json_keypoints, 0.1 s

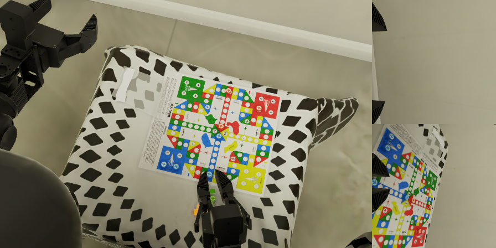R 338 -123 49, 84 36 -42, 39 -92 0, 17. L 578 218 184, 95 -14 -27, -15 -99 0, 94. Camera 95 -131 967, 35 9 -93, 25 -97 0
{"right": {"points": [237.8, -165.8, 99.3, 331.0, -106.2, 49.2, 345.4, -140.1, 49.3]}, "left": {"points": [464.1, 235.2, 216.2, 570.1, 161.7, 184.0, 586.7, 274.9, 183.6]}}

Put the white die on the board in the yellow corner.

{"right": {"points": [217.0, -185.8, 114.2, 299.8, -121.4, 52.9, 317.1, -154.9, 52.8]}}
